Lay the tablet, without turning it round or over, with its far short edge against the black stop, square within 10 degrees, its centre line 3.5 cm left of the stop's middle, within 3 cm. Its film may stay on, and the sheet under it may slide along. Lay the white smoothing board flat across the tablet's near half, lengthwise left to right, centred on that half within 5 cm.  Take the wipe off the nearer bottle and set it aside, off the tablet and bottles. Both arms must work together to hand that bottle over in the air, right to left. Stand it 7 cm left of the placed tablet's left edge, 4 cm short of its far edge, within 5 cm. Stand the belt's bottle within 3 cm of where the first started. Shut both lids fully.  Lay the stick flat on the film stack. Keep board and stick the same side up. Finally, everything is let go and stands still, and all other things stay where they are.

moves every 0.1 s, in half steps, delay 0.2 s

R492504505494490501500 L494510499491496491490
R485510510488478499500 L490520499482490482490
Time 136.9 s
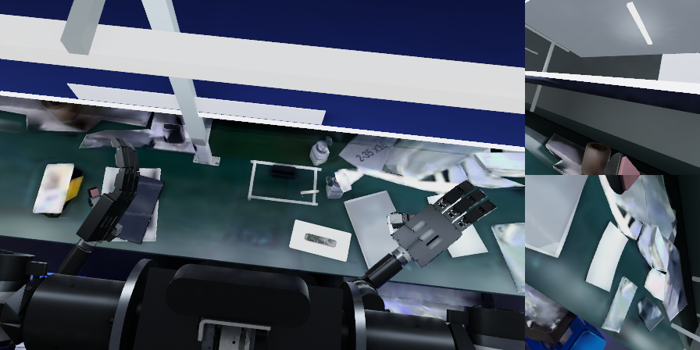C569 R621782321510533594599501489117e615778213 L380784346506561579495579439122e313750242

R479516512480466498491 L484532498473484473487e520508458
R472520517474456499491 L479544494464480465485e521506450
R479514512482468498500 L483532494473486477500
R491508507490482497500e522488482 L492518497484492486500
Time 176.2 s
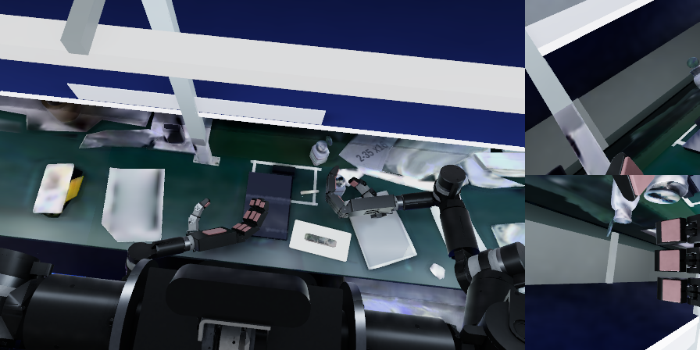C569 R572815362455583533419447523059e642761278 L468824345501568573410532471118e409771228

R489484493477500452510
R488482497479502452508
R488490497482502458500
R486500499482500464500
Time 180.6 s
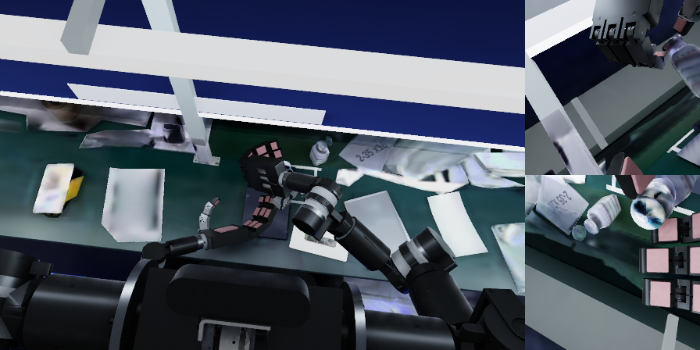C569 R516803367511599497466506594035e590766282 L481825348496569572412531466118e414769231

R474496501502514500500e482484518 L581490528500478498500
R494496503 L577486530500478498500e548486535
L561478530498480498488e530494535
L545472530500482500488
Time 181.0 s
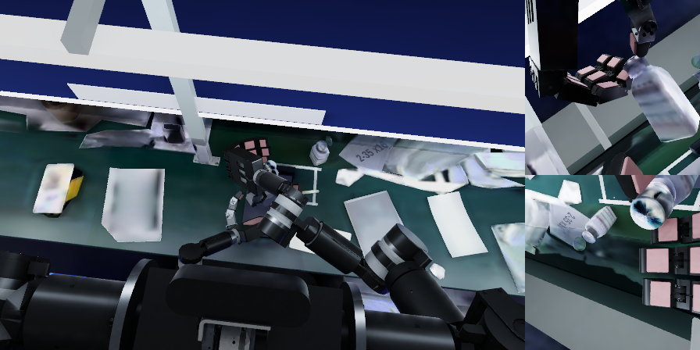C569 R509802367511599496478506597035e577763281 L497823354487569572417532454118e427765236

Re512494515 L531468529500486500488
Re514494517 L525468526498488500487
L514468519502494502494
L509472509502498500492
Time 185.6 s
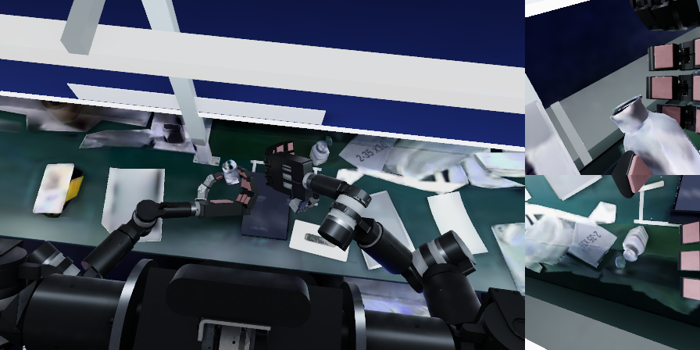C569 R542795353497598479478519595087e611768279 L473825370513569571407534484047e375780272

R590560455476504521507 L492544497494500505500
R590560455476506521508 L495530494496500504500
R592560454474506519506 L495520492494500505500
R590560455474504519508 L497518492494500505500
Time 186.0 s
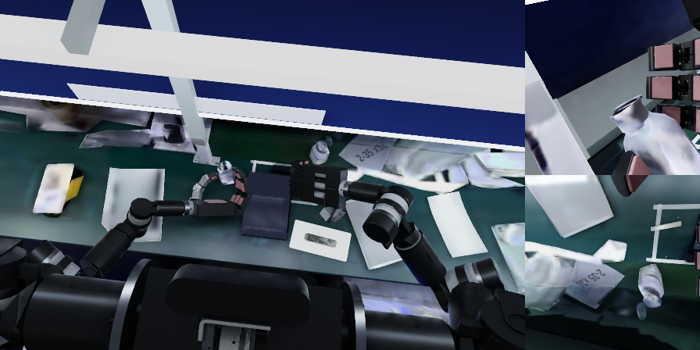C569 R558807345483591463476532591098e627771269 L471830370514569571407534485047e376779273

R590560455474506519506 L497516494496502504500
R582556457476506517510 L495516494496502504500
R577550462478504516509 L495516494494500505500
R559540470481504514500e540484482 L498512496
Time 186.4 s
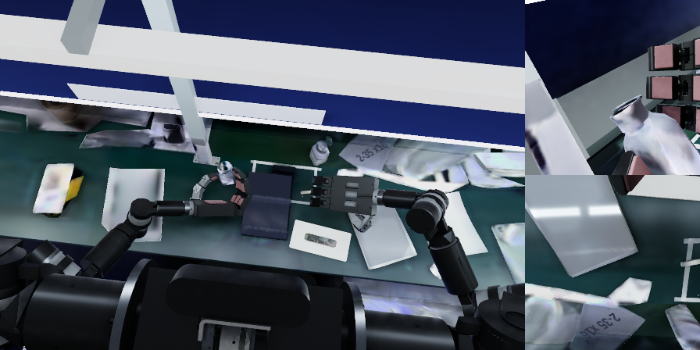C569 R577820335468579447472546585112e643769258 L471830370514570570407534485047e376779273

R546530475485504510500e531486489 L498510496
R525516487492502505500 L497510494
R506504497 L497510494
L498508498
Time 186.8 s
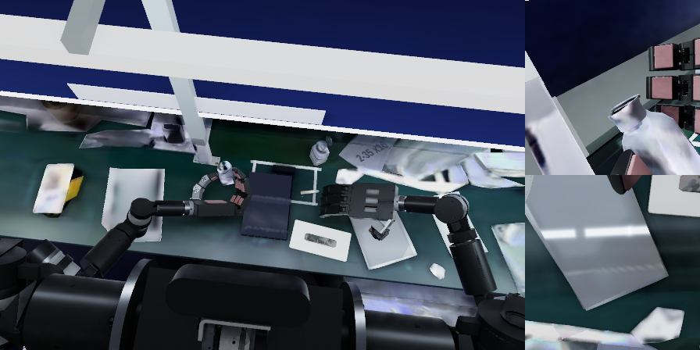C569 R588827329460568439470553579117e650766254 L471831370514570570407533485047e376779273

L498508498
L498508498
L498506496
L498506496
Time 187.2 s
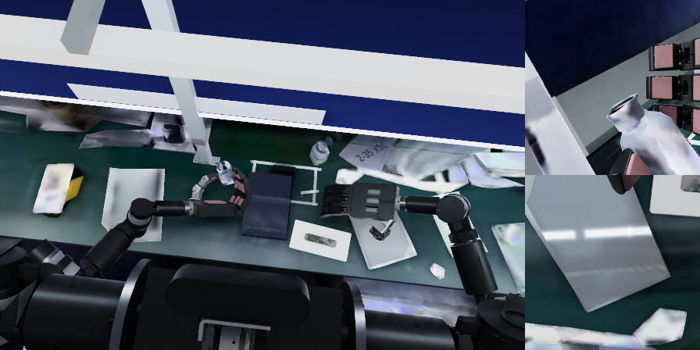C569 R589828329460568439470553579117e651766254 L471831370514570570407533485047e375779273

L498508498
L498508498
L500504498
L500504498
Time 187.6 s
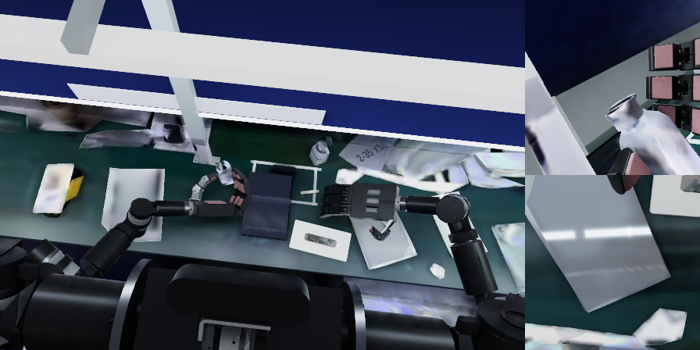C569 R589828329460568439470553579117e651766254 L471831370513571570407533485047e375779273

L500504498
L498504496498500502519
L497506494498500502519
L494504497500500502519
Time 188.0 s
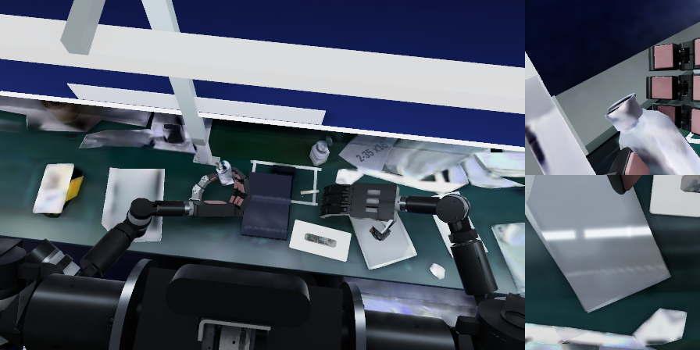C569 R589828329460568439470553579117e651766254 L471832370513571569407533485054e375779273

L490502497500500502514
L492502497500500502513
L492502499498500500509
L494482499
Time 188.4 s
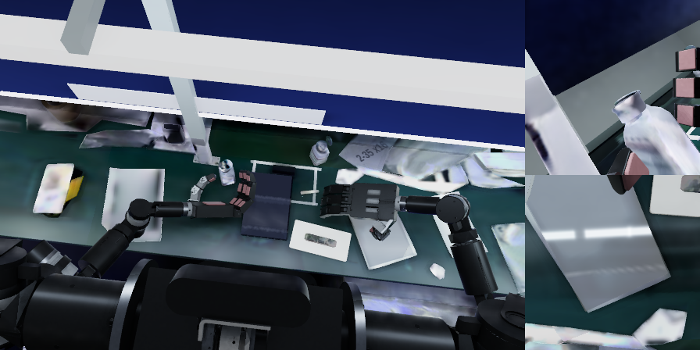C569 R589828329460568439470553579117e651766254 L469832369512571570406532485087e373779272

L496462498
L494438501495498490494
L490422503490494479493
L487440507480488466486
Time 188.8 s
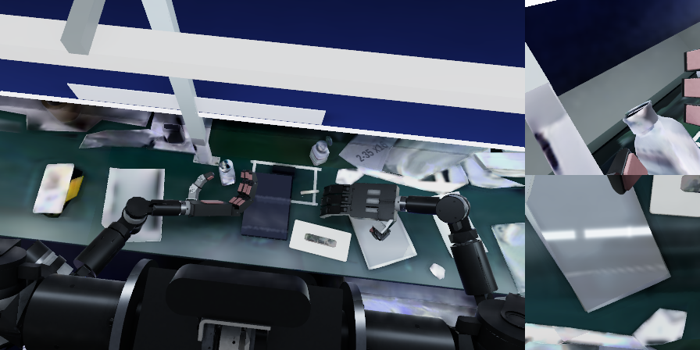C569 R589828329460568439470553579117e651766254 L468823369515572567408535483083e371779271

L485460510473486454487
L489476507476488458488
L492488505479490468486e536504478
L500514502488494483477e535502490
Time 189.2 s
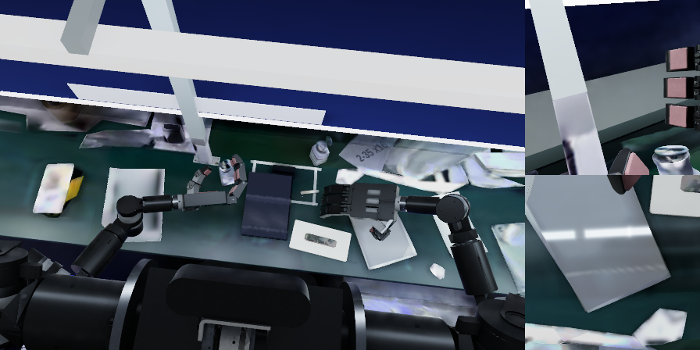C569 R589828329460568439470553579117e651766254 L465813371532575558424557468054e372780268

L508538501498498496474
L510540499
L508534499
L506518499
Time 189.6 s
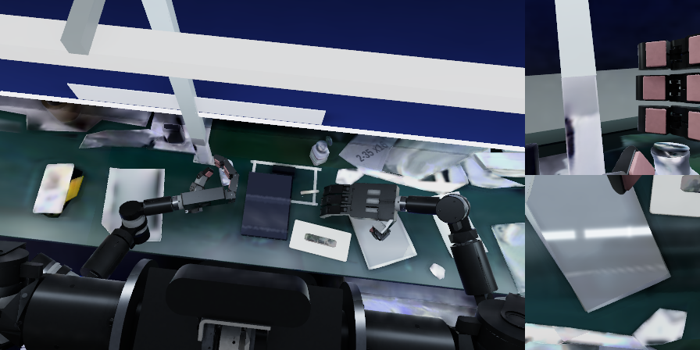C569 R589828329460568439470553579117e651766254 L466818372536575555430561463030e378780267

L502504500
hold
hold
hold
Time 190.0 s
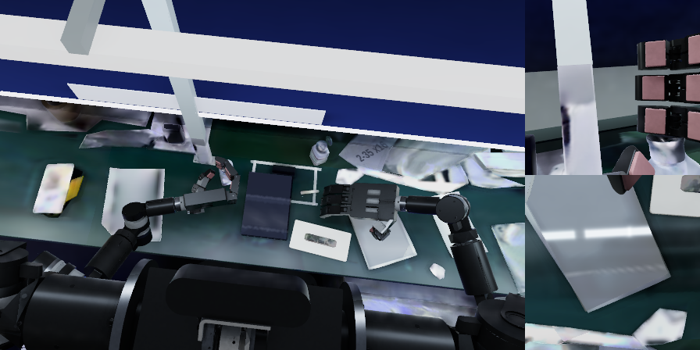C569 R589828329460568439470553579117e651766254 L467820372536575555430561463030e380780268

hold
hold
L502502498498500498500
L502504500
hold
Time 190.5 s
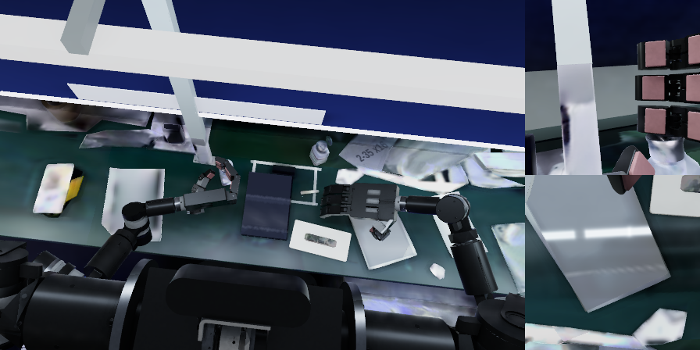C569 R589828329460568439470553579117e651766254 L467820372536576554430561462030e380780268

hold
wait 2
L499482486
L497464472
L507466453492504499509
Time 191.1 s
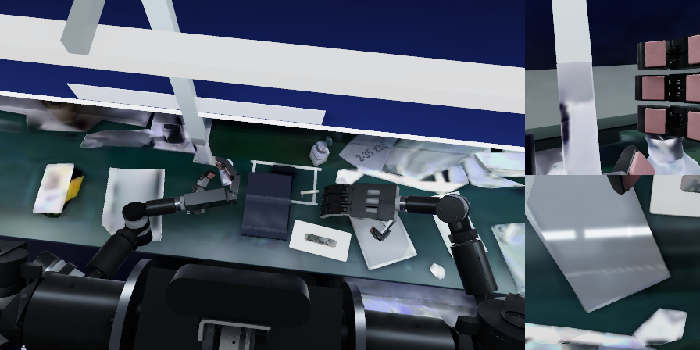C569 R589828329460568439470553579117e651766254 L467819371537576554430561462030e380780267

L516470438482506498509
L517486452484504498500
L515500468486504499500
L524506457476506498511
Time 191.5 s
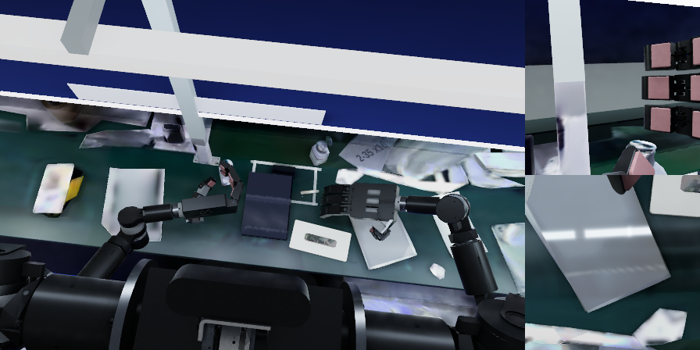C569 R589828329460568439470553579117e651766254 L469813361539580546430558458039e374780260

L534510442468508497511
L527506453476506498500
L517502470486504501500
L526508457476504500511
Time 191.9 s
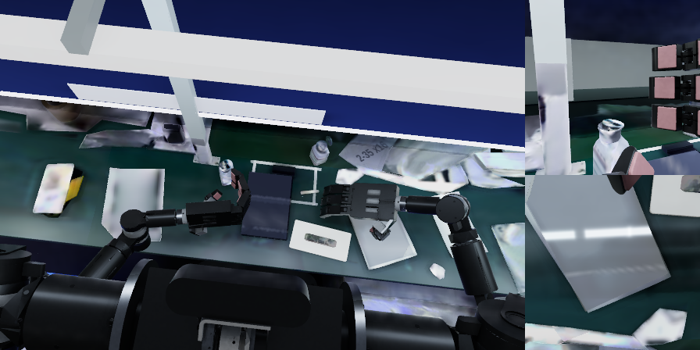C569 R589828329460568439470553579117e651766254 L475814350542587526428549450049e373780258

L536510442466506499511e513502491
L529504453474504501500e513502493
L517502472484502502500
L526506457476504502511
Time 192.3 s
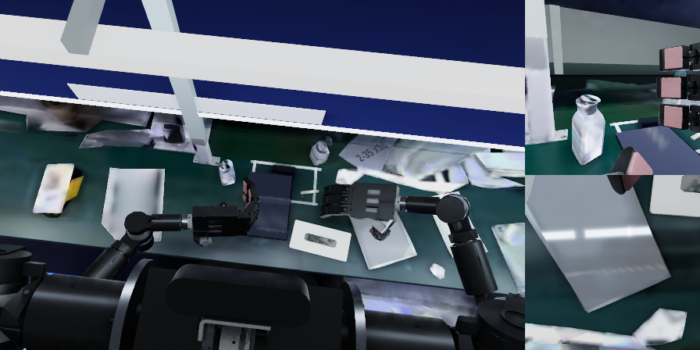C569 R589828329460568439470553579117e651766254 L481816340541591506427537443059e374781257

L536508442466504501511
L530504455474502503500
L519502472482502502500
L526506459474502503512
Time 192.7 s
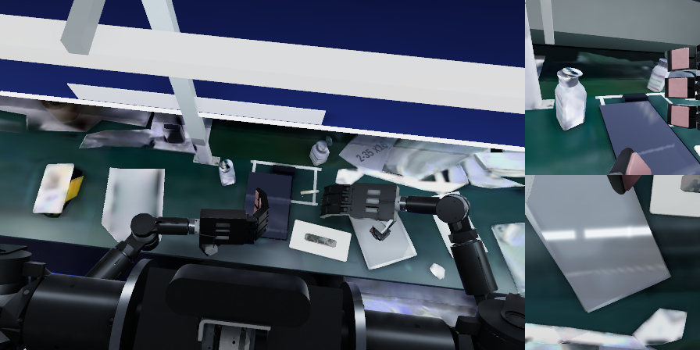C569 R589828329460568439470553579117e651766254 L486818331540591488425525439070e375781257

L534510442464502506512
L530504455472502505500
L519502472482500502500e522500496
L526506459472500505511e530500497
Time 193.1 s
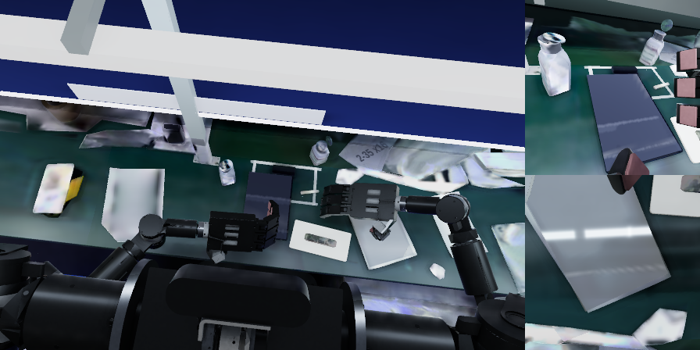C569 R589828329460568439470553579117e651766254 L492819321537587467424508436082e378781259

L536510442461500508510
L530504457473500507500
L519502472482500504500
L526506461473498507512
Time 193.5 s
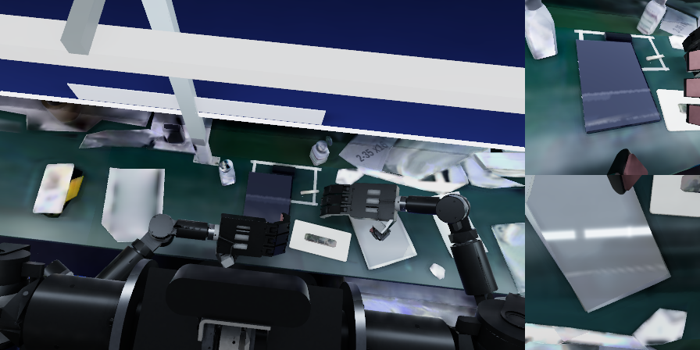C569 R589828329460568439470553579117e651766254 L498821311533579448424489436091e384781260

L534510444461498512511
L528506457473498509500
L519502472483498506500
L526506459471498509508
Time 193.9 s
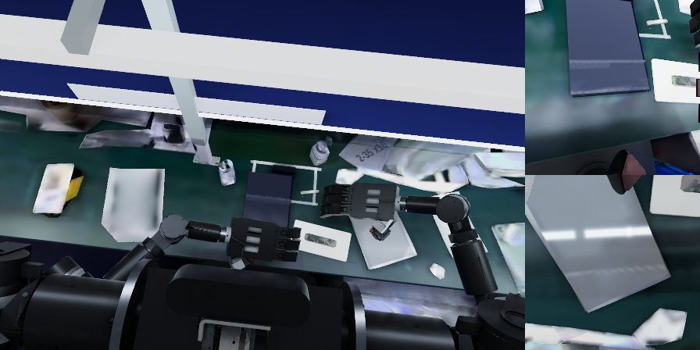C569 R589828329460568439470553579117e651766254 L503823302529567432426470439102e390780262

L533508446461498514508
R498512498 L538516442460496518510
R497526494502500500500 L542526437456496521508e569484503
R497534492 L527544465475498511500e552488499
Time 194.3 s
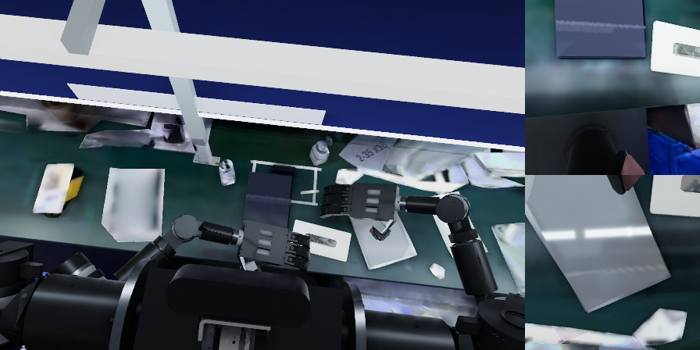C569 R589828329460568439470553579117e650766253 L509825291525550417432448448112e398779264

R497538492 L514560497494500503500
R497534494 L504554500
R497530494 L502542500
R498516496 L502522500
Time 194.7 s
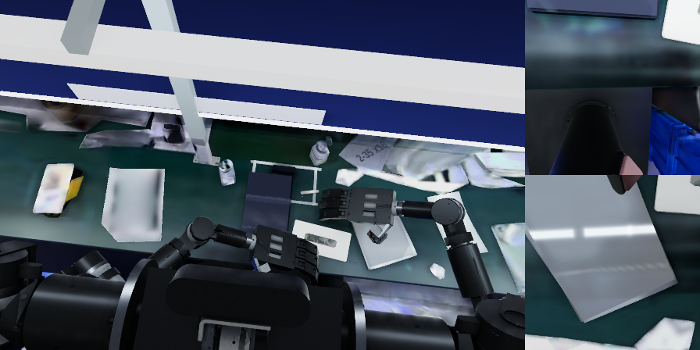C569 R588835328460569439470552580117e649768252 L514836286523539411437436456117e407777264

hold
hold
hold
R500502500
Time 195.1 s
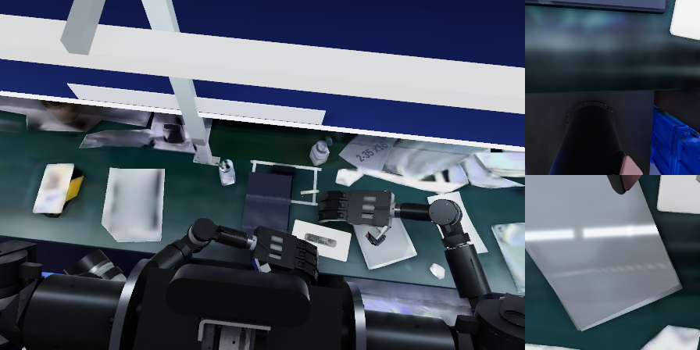C569 R588838327460569439470553579117e648768252 L514840286523538410437436456117e409777265

R500504500
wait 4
R499500494 L500500504
R499498490 L501500510500498500500
R499500492 L503500510
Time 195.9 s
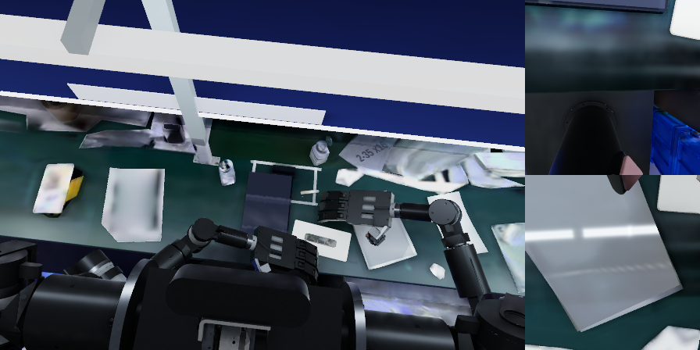C569 R588839327460569439470553579117e648768251 L514840286523538410437436457117e409777265

R499500492 L503500508
R499500494 L501500508
R499500494 L501500506
R500500496 L500500504
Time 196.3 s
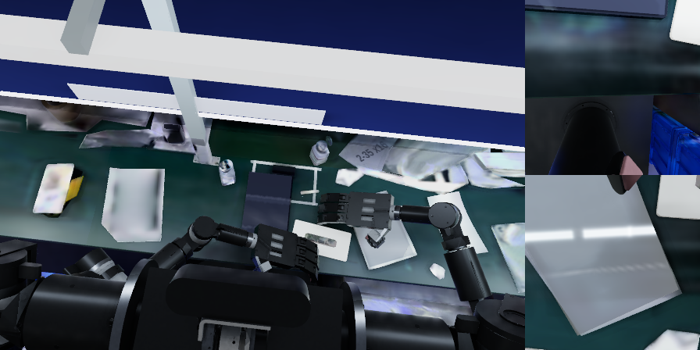C569 R588839325460569439470552580117e648768250 L515840288524538410437436456117e409776266

hold
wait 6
R498496498 L500496502
R498492498 L500492502
R500488496 L500488504
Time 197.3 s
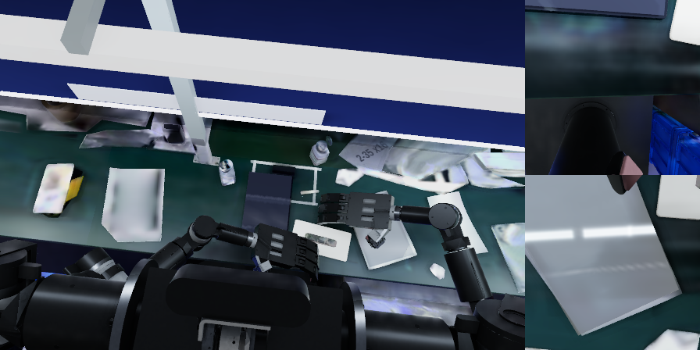C569 R588838325460569440470552580117e649768249 L515839288524537410437435457117e409776266

R502484496 L500484504
R500482498 L500482504
R500480498 L498482504
R500484498 L498484504
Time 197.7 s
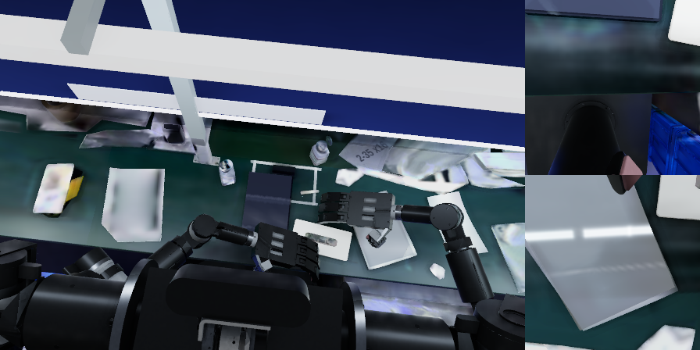C569 R588835325460569440470552580117e649768249 L515836288524537410437435457117e409776266

R500488498 L500488502
R500494498 L500494502
hold
hold
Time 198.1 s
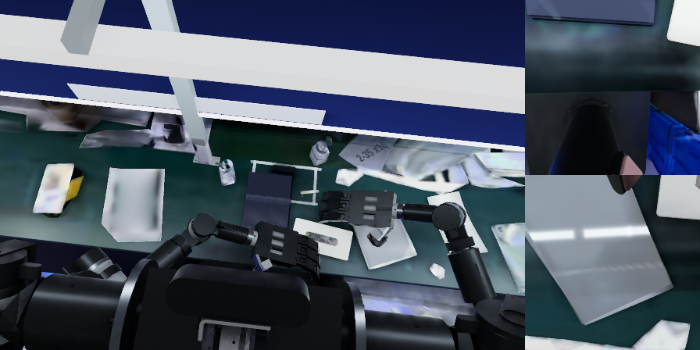C569 R588832325460569440470552580117e650767249 L515833288524537410437435457117e408777267

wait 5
R484500504 L486502505
R469500509500496500500 L473502509502496500500
R453500517500494500500 L461500512502494500500
R444500522498494500500 L451500513500494500500
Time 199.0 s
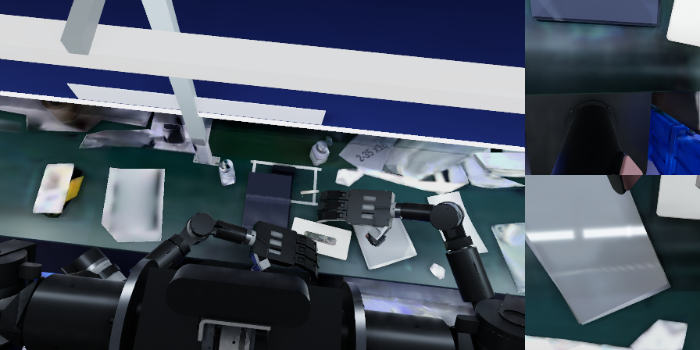C569 R584832326461569440469552580117e648768252 L512833288525538411438436456117e405777266

R440500524498494500500 L447502515500494500500
R438498524500494500500 L447502515502494500500
R436498523500494500500 L447502515502494500500
R438500524498494500500 L447502513500494500500
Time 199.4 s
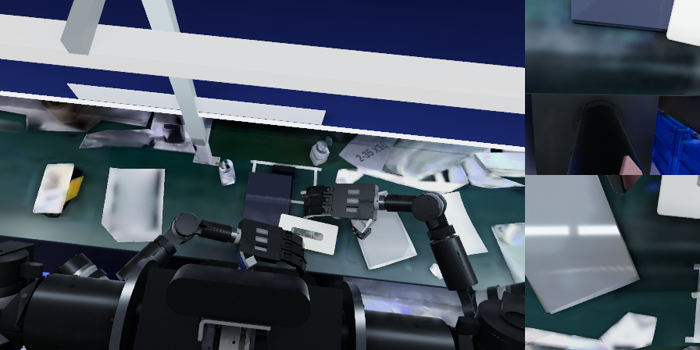C569 R572832332464569438466552578117e640769260 L501833291528538412440436453117e396780263

R438500524498494500500 L447500515500494500500
R436498525500494500500 L447500515502494500500e469502477
R436498523500494500500 L447502515502492500500e471502475
R438500522498494500500e463490546 L449502515500492500500
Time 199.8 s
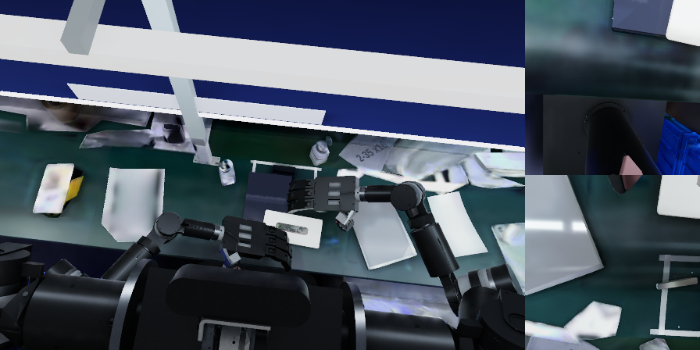C569 R560832337466569436463552577117e632770269 L491833293532538413441436451117e388781260

R438500524498492500500e461486548 L447502515500494500500
R438498524500492500500 L447500515500494500500
R442500520 L453504513502494500500
R449504517498496500500 L457506512502494500500
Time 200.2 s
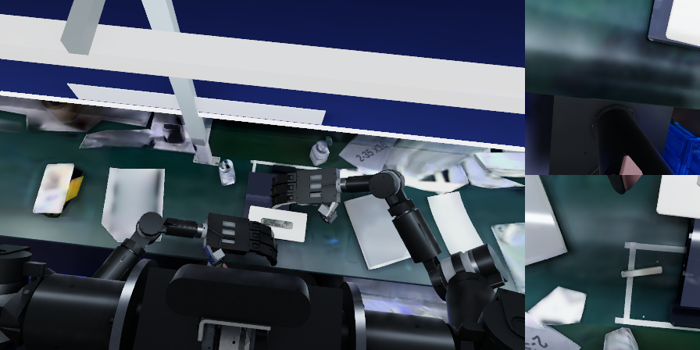C569 R547832343469569435459552575117e622768278 L480833296536537415444436448117e381781256

R471512509 L475514509
R488520501 L490522505
R496512496 L498512504
R498502496
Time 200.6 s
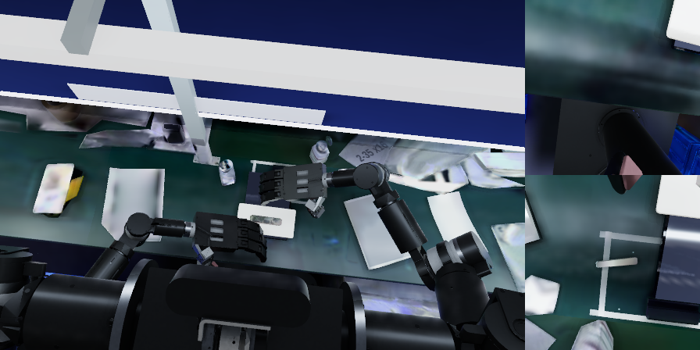C569 R539834346471569434457552574117e615766284 L473835298539538416445436446117e376781254

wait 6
R500500498
R500500500498498502500 L498500504502500502500
R501498506 L498498498
R501496510 L499496492
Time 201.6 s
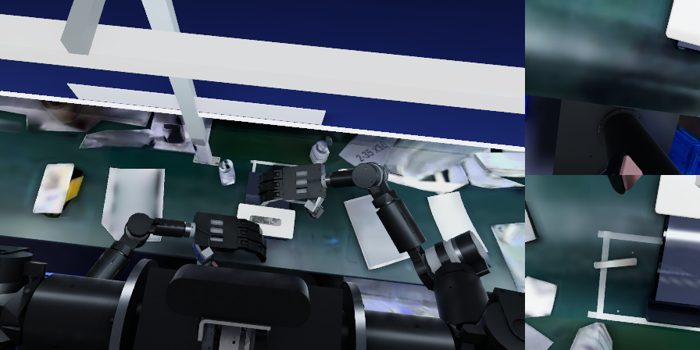C569 R538835347471569434457552573117e614766284 L472836298539538416445436446117e376781254

R501474508 L499478492
R501454506 L499458494
R498442498512510519493 L476446496
R493432487522520536493 L453438497
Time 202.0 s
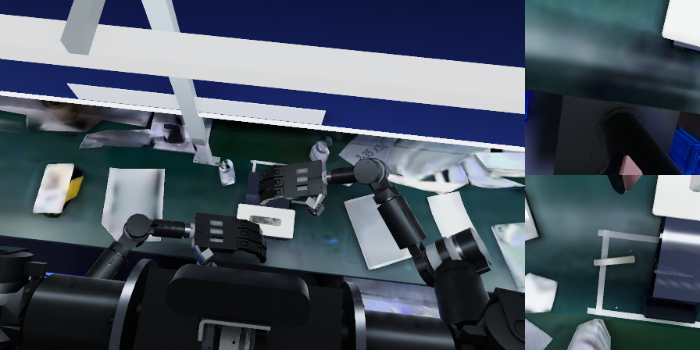C569 R538831347471568432456553572117e615765283 L472832297539538416446436446117e374780253

R497456472521530544500 L420452502
R493476467521534548500 L392468507
R497490470511526533494 L386472506e434482483
R498496480504518520494 L386472506e438480482
